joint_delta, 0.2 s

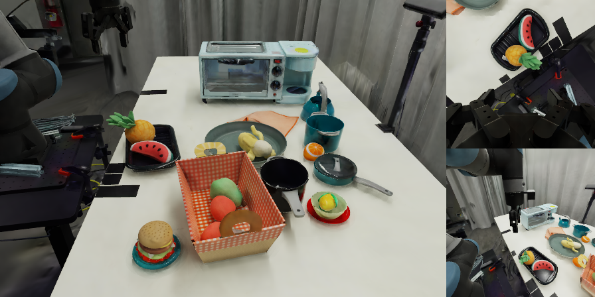R joints -205 -116 117 -89 -90 18, 323 -2 306, -3 1 -100, -67 -74 2, 85. Camera 450 -928 542, 16 83 -54, 98 -19 0

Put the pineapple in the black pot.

R498500506494499473493
